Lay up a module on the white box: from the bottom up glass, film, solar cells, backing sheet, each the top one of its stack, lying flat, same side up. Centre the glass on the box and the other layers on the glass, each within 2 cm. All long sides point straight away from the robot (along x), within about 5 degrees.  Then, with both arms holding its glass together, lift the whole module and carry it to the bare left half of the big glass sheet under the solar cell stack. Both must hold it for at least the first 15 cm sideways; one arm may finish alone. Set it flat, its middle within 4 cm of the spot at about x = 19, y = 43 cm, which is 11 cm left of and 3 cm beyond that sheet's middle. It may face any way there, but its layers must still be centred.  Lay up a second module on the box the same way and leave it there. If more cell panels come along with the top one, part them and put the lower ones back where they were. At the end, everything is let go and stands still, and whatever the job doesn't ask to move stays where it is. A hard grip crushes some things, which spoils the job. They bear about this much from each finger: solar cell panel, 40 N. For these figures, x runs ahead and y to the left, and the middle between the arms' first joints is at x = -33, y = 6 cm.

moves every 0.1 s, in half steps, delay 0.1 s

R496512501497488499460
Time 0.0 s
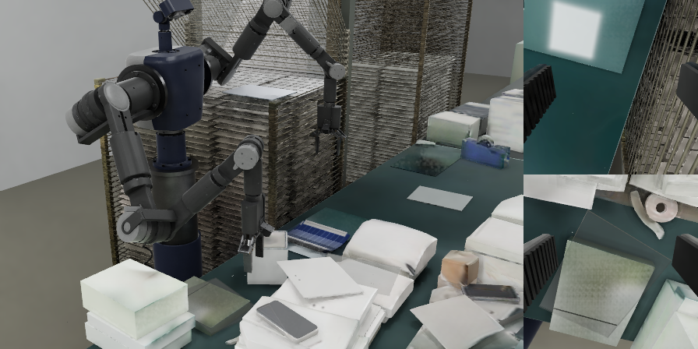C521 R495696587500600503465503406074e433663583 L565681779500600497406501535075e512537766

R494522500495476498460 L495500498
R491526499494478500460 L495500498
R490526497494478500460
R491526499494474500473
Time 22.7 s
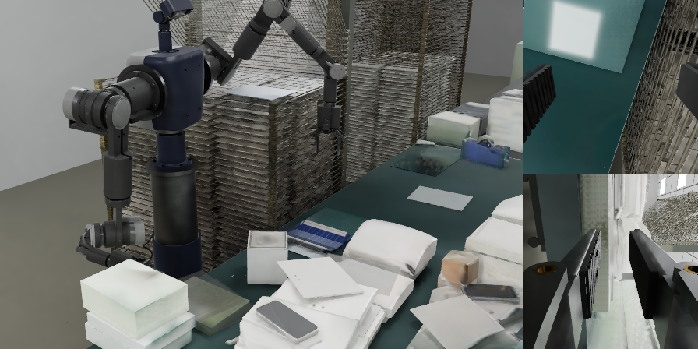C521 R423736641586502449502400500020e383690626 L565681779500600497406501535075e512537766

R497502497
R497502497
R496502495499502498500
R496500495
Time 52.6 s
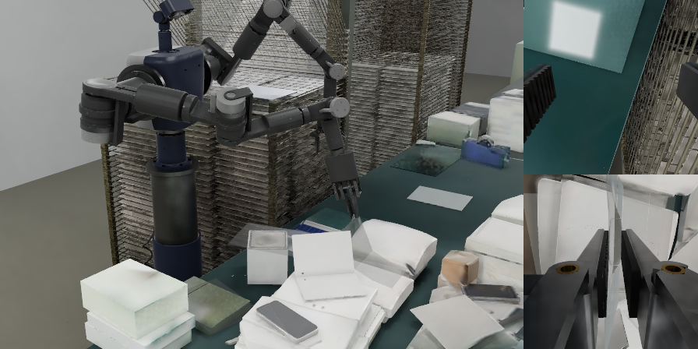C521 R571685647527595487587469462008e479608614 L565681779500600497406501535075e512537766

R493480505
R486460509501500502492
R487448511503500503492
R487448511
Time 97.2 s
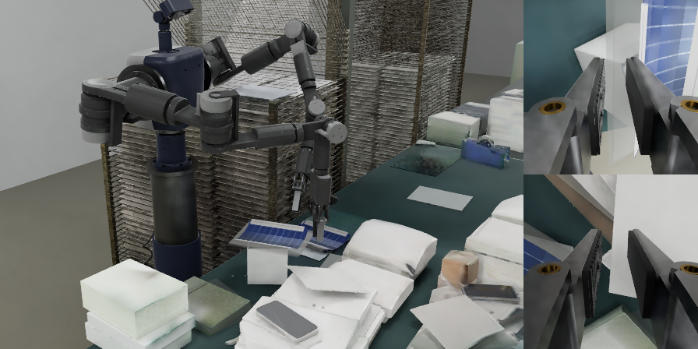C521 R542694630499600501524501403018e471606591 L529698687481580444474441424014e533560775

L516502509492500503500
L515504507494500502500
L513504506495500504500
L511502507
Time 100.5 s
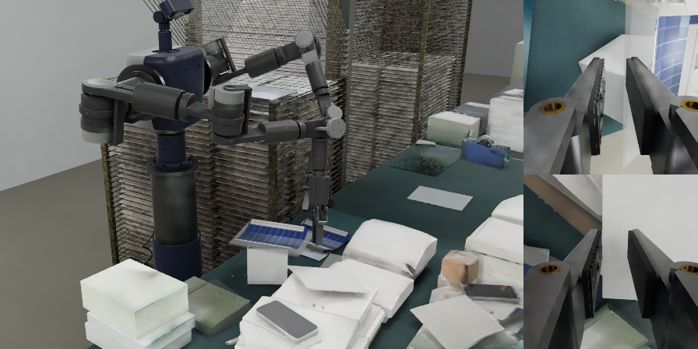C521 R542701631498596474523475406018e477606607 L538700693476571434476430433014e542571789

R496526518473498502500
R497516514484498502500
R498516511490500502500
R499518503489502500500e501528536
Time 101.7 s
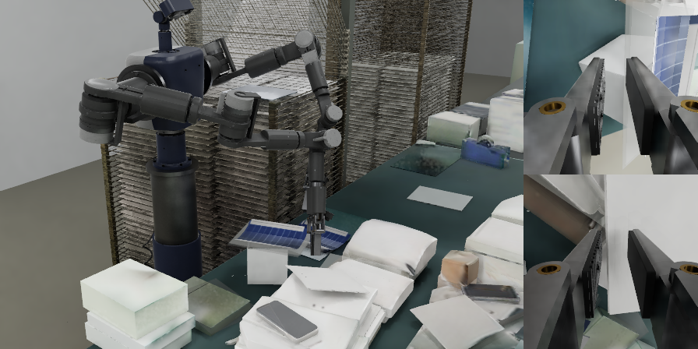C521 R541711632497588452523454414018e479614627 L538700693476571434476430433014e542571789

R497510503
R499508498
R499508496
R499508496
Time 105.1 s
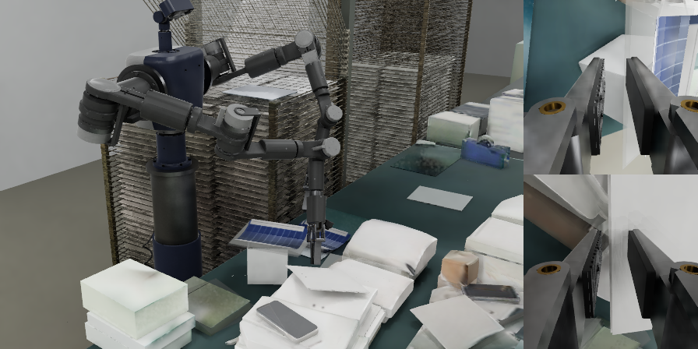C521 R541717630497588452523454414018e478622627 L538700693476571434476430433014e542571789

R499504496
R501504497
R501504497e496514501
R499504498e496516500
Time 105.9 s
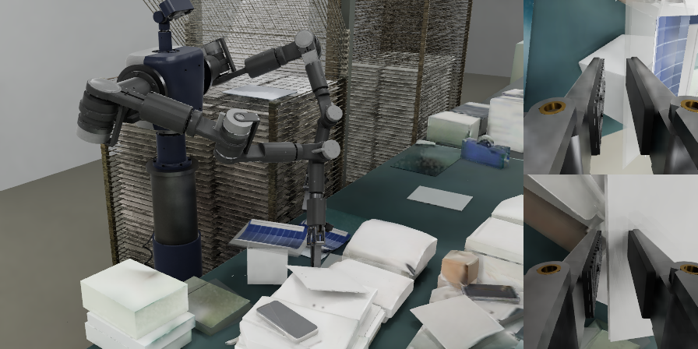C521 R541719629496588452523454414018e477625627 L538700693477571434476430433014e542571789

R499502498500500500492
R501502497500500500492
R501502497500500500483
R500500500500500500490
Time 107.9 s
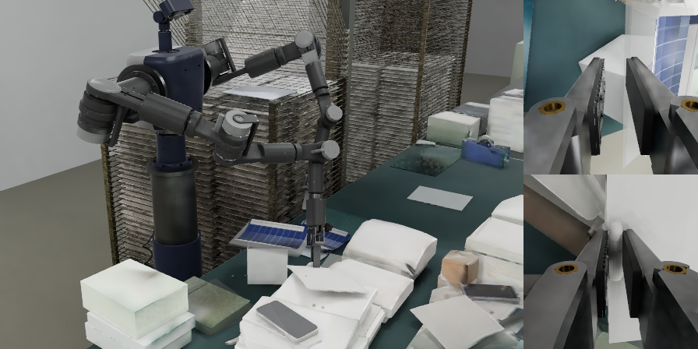C521 R541718629498589455524456413009e476625623 L538700693477571434476430433014e542571789

R502478482516496496492
R501480480515496494492
R499480481517494494492
R498480477519494495492
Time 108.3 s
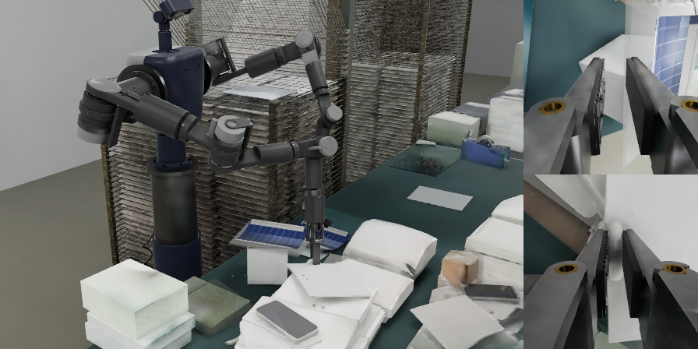C521 R540714627502594466526466409009e473625608 L538700693477571434476430433014e542571789

R497480474519494495492
R493482470516490496492
R489486470514488497492
R492492479508494497492
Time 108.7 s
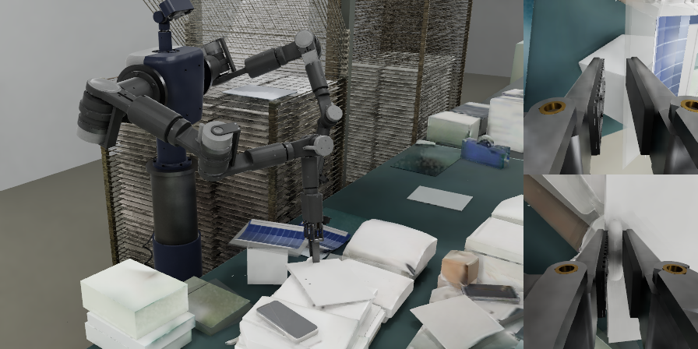C521 R539710623507598479532478408009e468625593 L538700693477571434476430433014e542571789

R490494480504494499492
R483496478506488500492
R485496482506488500492e474512465
R483498477504488499492e473512467
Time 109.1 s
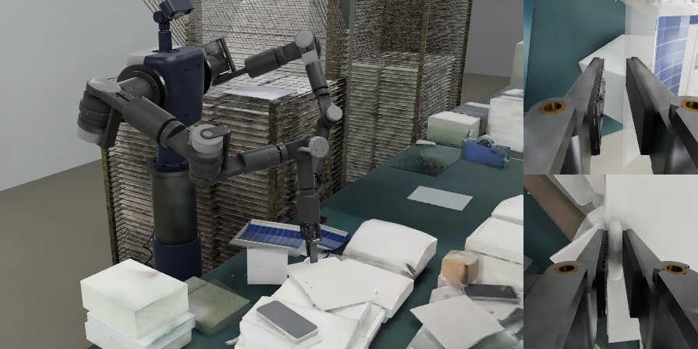C521 R537709620509598484538482409009e463625585 L538700693477571434476430433014e542571789

R480500480504486499492
R480500475502486499492
R481498477500486500492
R481498477500484500492
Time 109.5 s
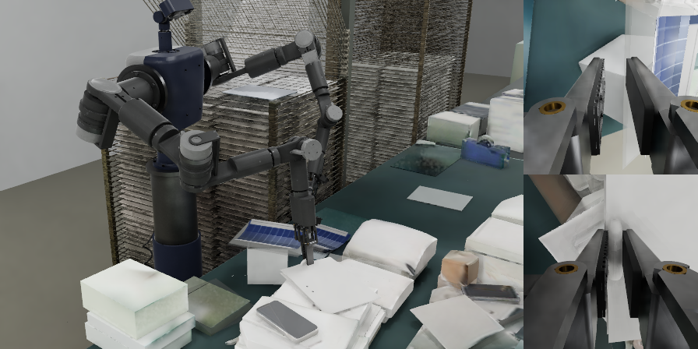C521 R534708616511599488548484414009e458626578 L538700693477571434476430433014e542571789

R482500479502484499492
R482502481500486500492
R482502481500488500492
R486500484500488500492
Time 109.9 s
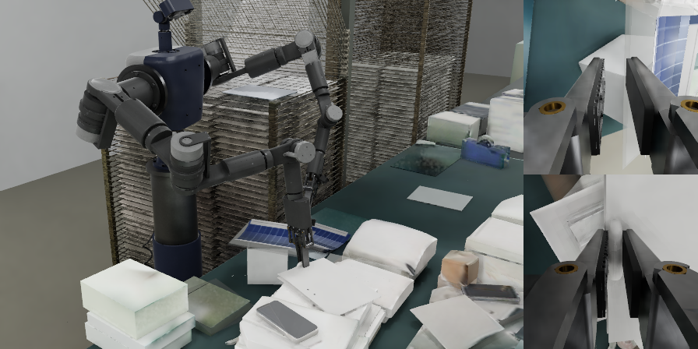C521 R530708613513599489556484419009e454626573 L538700693477571434476430433014e542571789

R488500485499490498492
R490500489499490498492
R488502490500490500492
R490502489500492500492
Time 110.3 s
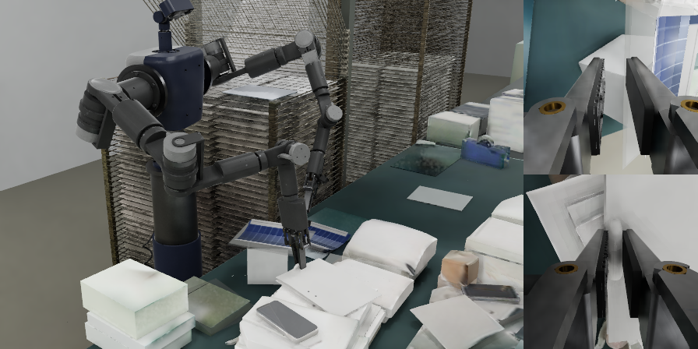C521 R528708610515598490563483424009e450625569 L538700693477571434476430433014e542571789

R490500489500492500492
R490500491498492501492
R493500492498494501492
R493500494500494500492
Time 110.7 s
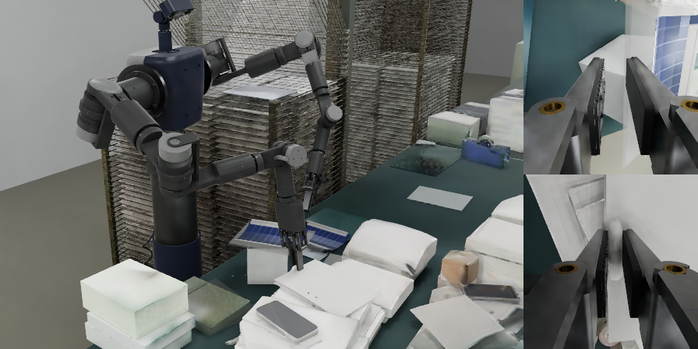C521 R526708609515598491568483428009e448625567 L538700693477571434476430433014e542571789

R493500494
R495502493499496498492
R496500495
R494502496500496500492
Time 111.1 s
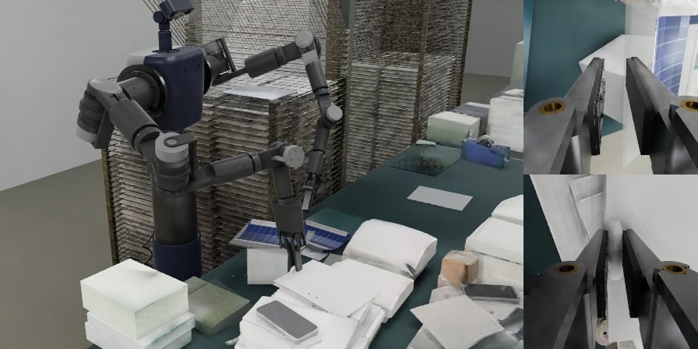C521 R525708608516598491570483431009e446625565 L538700693477571434476430433014e542571789

R496500495
R496500495500496500492
R497500497
R495502498500496500492
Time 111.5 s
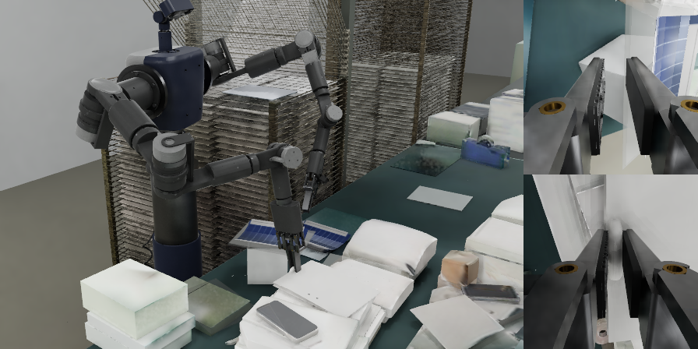C521 R524708606516598492572482433009e445624564 L538700693477571434476430433014e542571789

R495502498
R497500497498498501492
R499502496497498499492
R499504498
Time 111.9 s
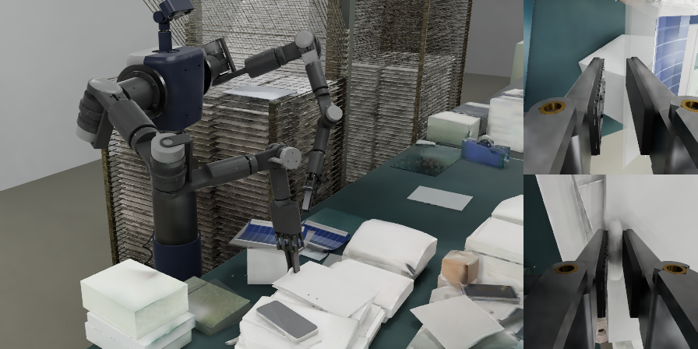C521 R523709606516598492574482435009e444624563 L538700693477571434476430433014e542571789

R497504499499498496492
R497504499
R497504499497500499492
hold
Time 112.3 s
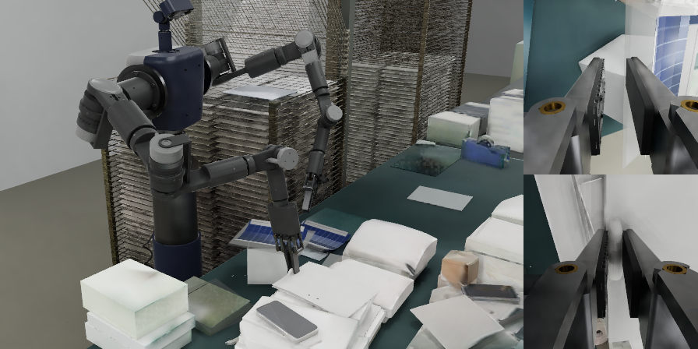C521 R523709606518598491574480436009e443625563 L538700693477571434476430433014e542571789

hold
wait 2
R500500500500500500514
R500500500500500500508
R500500500500500500507
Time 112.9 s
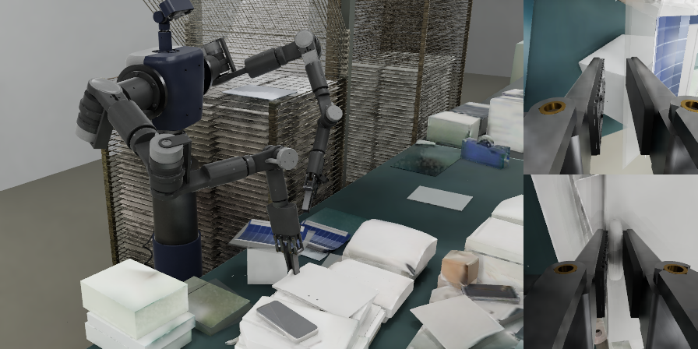C521 R523709605519598490574479436013e443625563 L538700693477571434476430433014e542571789

hold
hold
hold
hold
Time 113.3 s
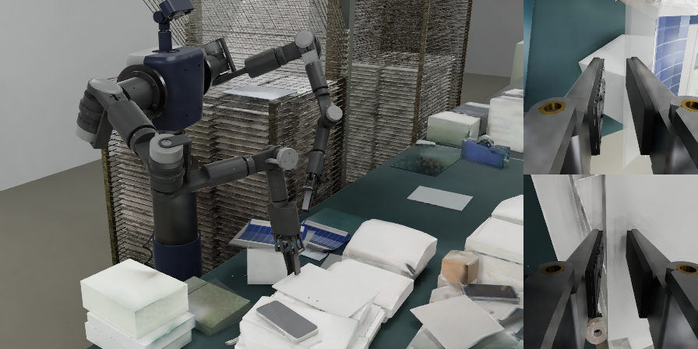C521 R523709605519598490574479436016e443625563 L538700693477571434476430433014e542571789

hold
hold
hold
hold
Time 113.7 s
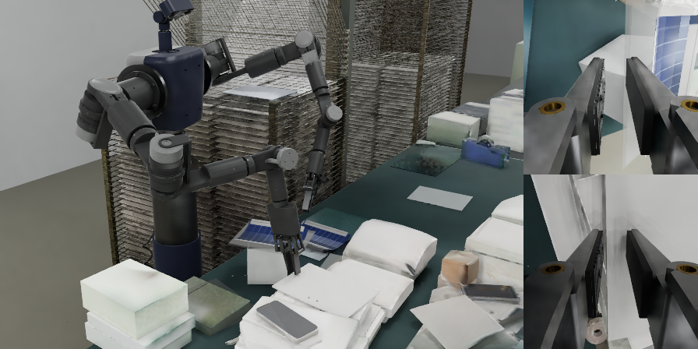C521 R523709605519598490574479436016e443625563 L538700693477571434476430433014e542571789

R500494500
R500490500
R497488499505498509500
R496486495510498520500
R497488491512502526500
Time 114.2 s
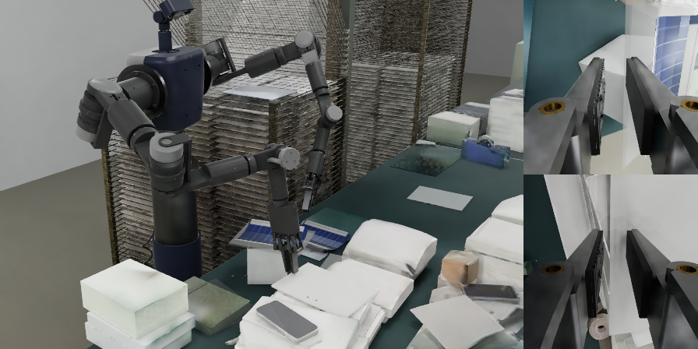C521 R521708605513599493576485437016e444624563 L538700693477571434476430433014e542571789

R498488494513502525500
R501492497509502514500
R504496500
hold
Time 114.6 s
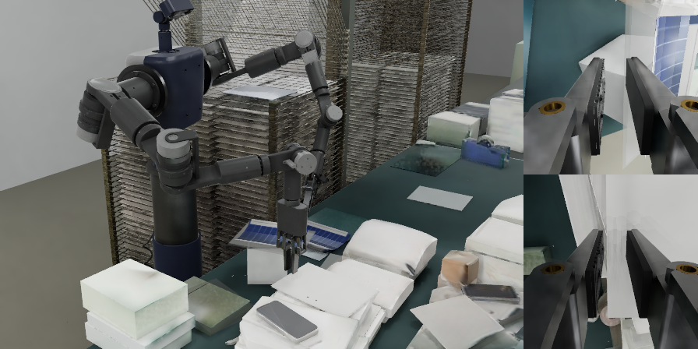C521 R520707603499600500576500435016e448622566 L538700693477571434476430433014e542571789

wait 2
R500502500
R500504500
R500506500
R500506500
R500506500
R498506501
R498506501
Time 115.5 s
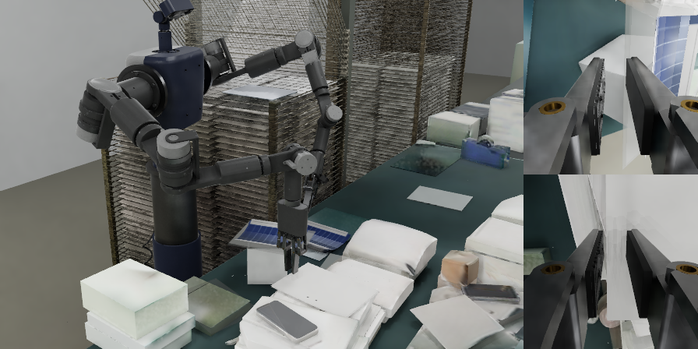C521 R520707604500600500576500435016e449623566 L538700693477571434476430433014e542571789

R500506500
R500506500
R498504501
R498504501
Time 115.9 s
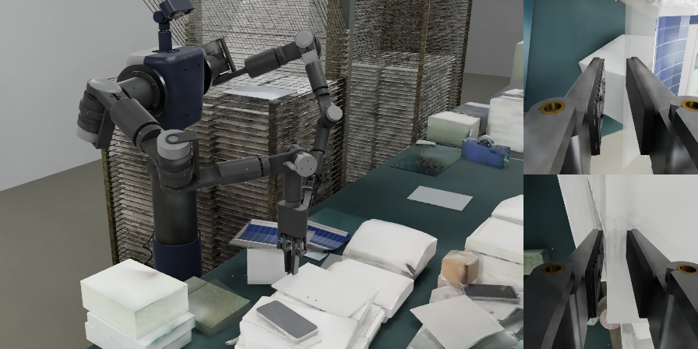C521 R520708604500600500576500435016e448623566 L538700693477571434476430433014e542571789

R500506500
R500506500
R499504498498500501484
R500502500498500501484
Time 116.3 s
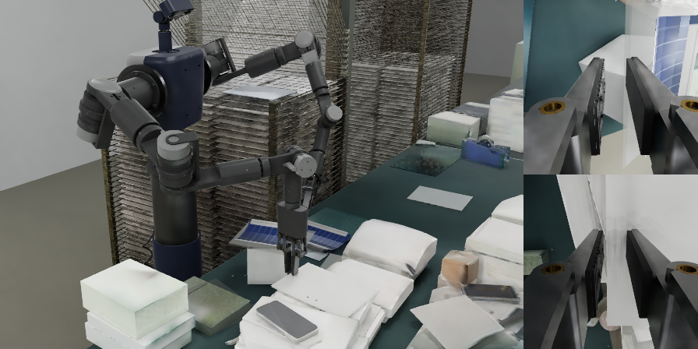C521 R521709604500600500576500435016e448623566 L538700693477571434476430433014e542571789

R501500502500500500492
R500500500500500500493
R500500500500500500493
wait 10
R500488500
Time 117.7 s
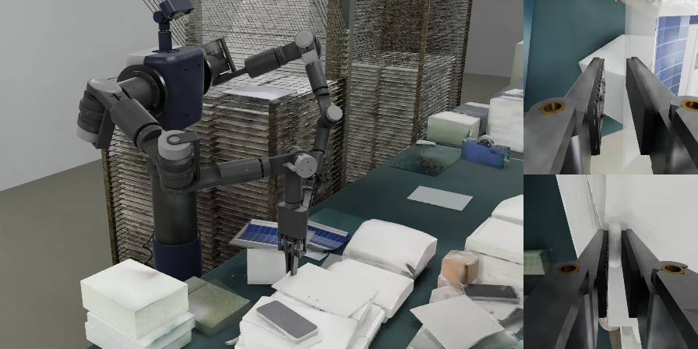C521 R521709604500600499576500435008e449623567 L538700693477571434476430433014e542571789

R500478500
R501466497
R502456499
R505440496
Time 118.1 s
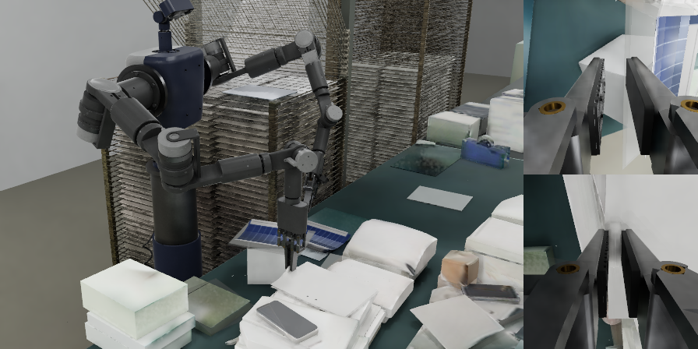C521 R520704604499600499576500436008e449621567 L538700693477571434476430433014e542571789

R507428495
R512418493
R514414491
R514412491
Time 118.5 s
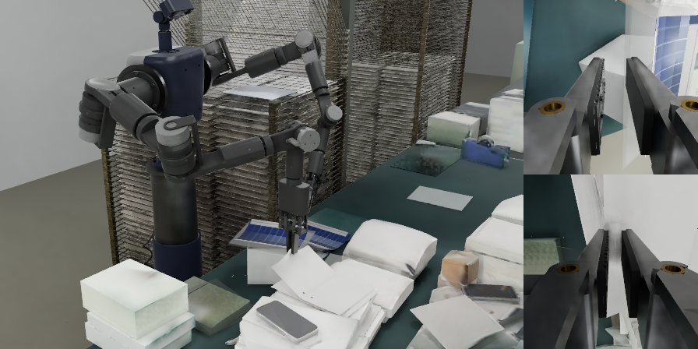C521 R521690603499600499577501436008e451614566 L538700693477571434476430433014e542571789

R512412493e513468506
R511412494e514470508
R512414498
R511412496
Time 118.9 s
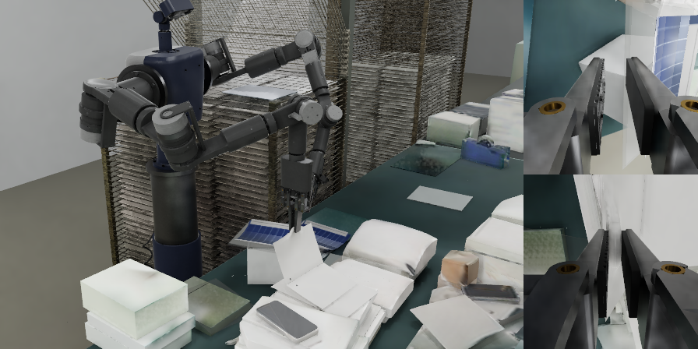C521 R522674601499600499576500435008e453608566 L538700693477571434476430433014e542571789

R509410497
R512418504
R517426511499498498492
R520438525499494498492
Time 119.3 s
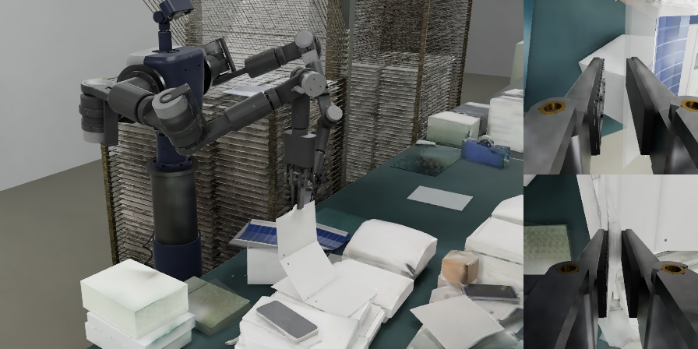C521 R524655601499600499576500435008e457598569 L538700693477571434476430433014e542571789

R523446534499492496492
R519466534499492498492
R515482529499494498492
R513488525499494498493e517502522
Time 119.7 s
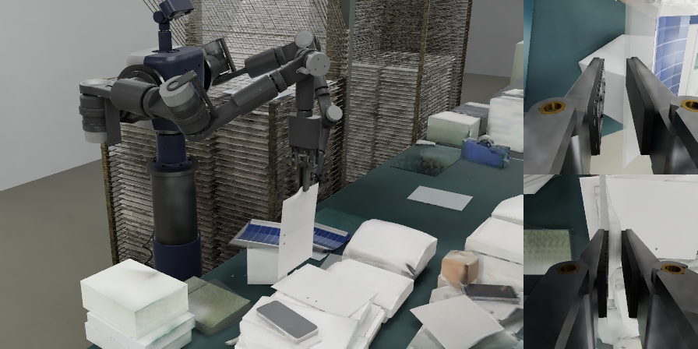C521 R528646607500600499579499439008e461592575 L538700693477571434476430433014e542571789

R513488525499494498493e517502522
R512490527
R512494526500494500492
R512498527499494498493
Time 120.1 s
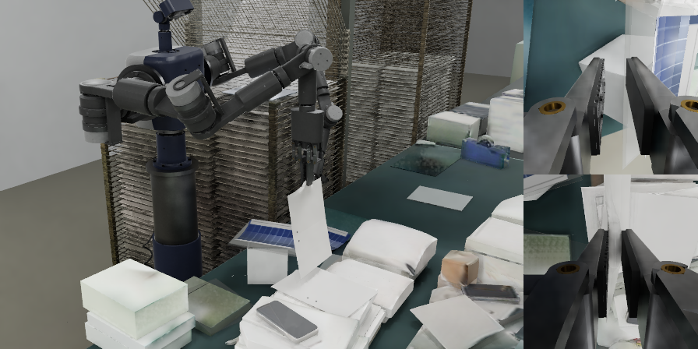C521 R531644612502600499582498442008e464592579 L538700693477571434476430433014e542571789

R512498527499494498493
R512498527499494498493
R512498527499494498493
R512498527
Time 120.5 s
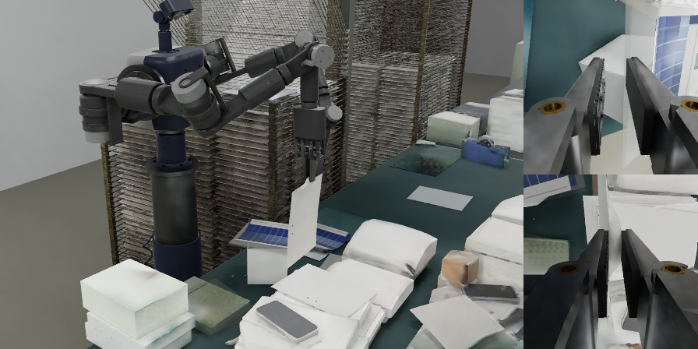C521 R533643617503600498584497446008e467591582 L538700693477571434476430433014e542571789

R509498518
R507500519500496500492
R510500522499494498493
R512498527499494498493
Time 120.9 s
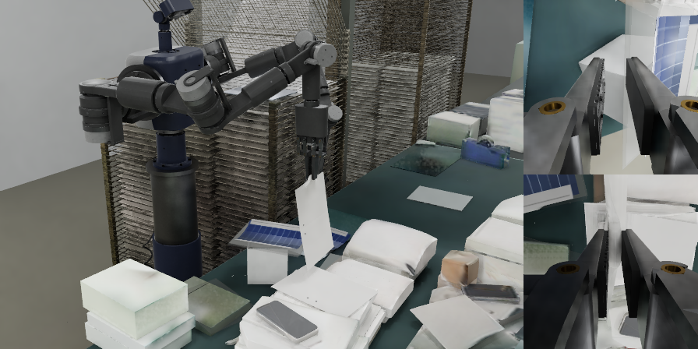C521 R535643621503600498585496448008e469591585 L538700693477571434476430433014e542571789

R512498527499494498493
R512500527499494498492
R512500527498494501492
R508498521
